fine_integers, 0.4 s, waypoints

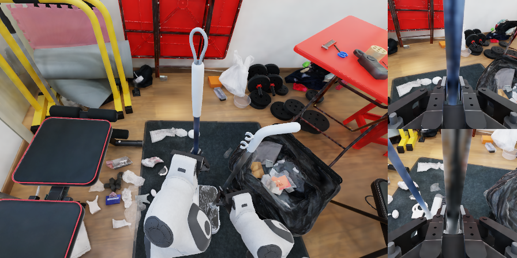R 380 -54 397, 78 4 -63, 9 -100 5, 18. L 463 89 612, 78 -44 -45, -43 -89 12, 17. Camera 153 220 1197, 57 -20 -80, -17 -98 12
38015,-5394,39709,28267,1527,13501,1768,46337,8902,61227,23823,-4569,14176,1668

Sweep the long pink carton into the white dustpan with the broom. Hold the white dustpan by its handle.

38085,-5483,39529,28278,1517,13461,45,46518,11502,61577,24221,-4248,14511,0
